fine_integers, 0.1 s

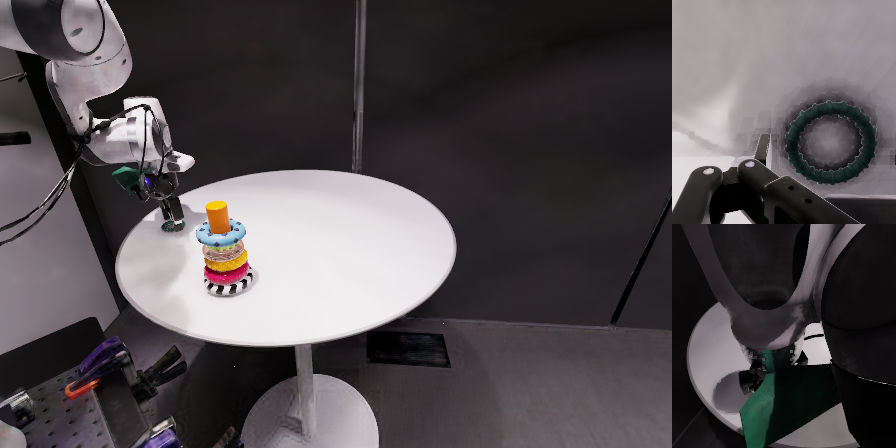R 447 462 7, -1 0 -100, 5 100 0, 88. Camera 185 -482 482, 61 63 -48, 72 -69 0
44749,46176,698,-850,-31341,62,8765

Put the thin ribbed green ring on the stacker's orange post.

44582,46007,767,-845,-31363,49,8766
